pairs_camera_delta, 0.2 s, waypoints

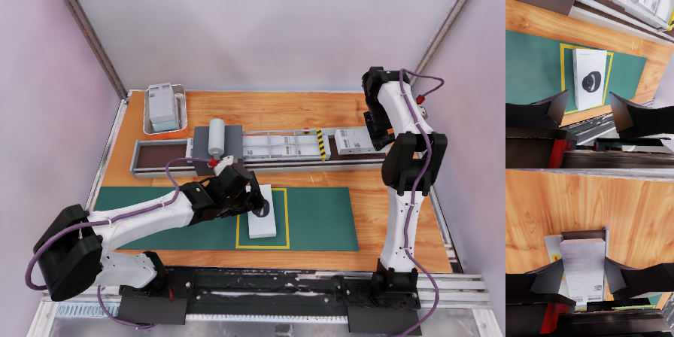R 407 -101 935, 52 44 74, 2 85 -52, 79. L -9 103 829, 37 -5 93, 88 -30 -37, 86. Camera 855, -2 -51 -86

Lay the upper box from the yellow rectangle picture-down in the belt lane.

R: position x=+1 y=+4 z=+12 rotation rx=+1.3 ry=-0.5 rz=+0.8 grip=-12 | L: position x=+0 y=+0 z=+0
